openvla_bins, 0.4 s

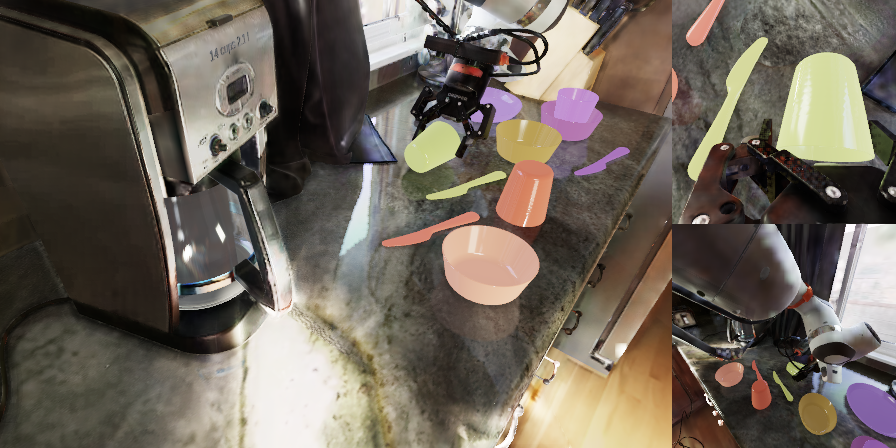R 187 -138 843, -39 91 13, -75 -40 53, 88. Camera 424, 1 -80 -60

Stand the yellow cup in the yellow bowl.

128 128 128 128 128 128 100
